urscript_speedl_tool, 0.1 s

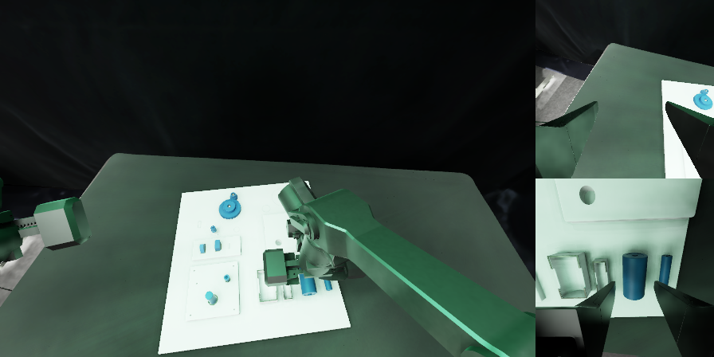R 82 501 143, 0 100 -2, 100 0 9, 45. L -354 318 176, -18 68 71, 97 0 25, 78. Camera 558, -1 78 63, 100 1 0

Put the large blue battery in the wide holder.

speedl(in_tool([-0.008, -0.001, 0.026, 0.00, 0.00, 0.00]), a=5) # right
rq_move(120) # right
speedl(in_tool([0.000, 0.000, 0.000, 0.00, 0.00, 0.00]), a=5) # left
rq_move(19) # left
